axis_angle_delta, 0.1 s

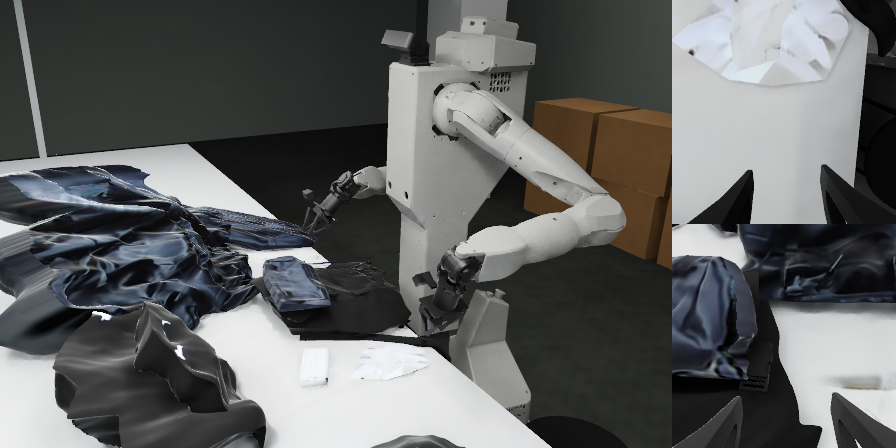R 386 -155 195, 73 8 -68, 5 -100 -6, 54. L 283 528 167, 6 -33 -94, -98 -18 0, 42. Camera 967 1698 927, -32 -88 -34, -94 34 0

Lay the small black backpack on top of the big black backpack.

done
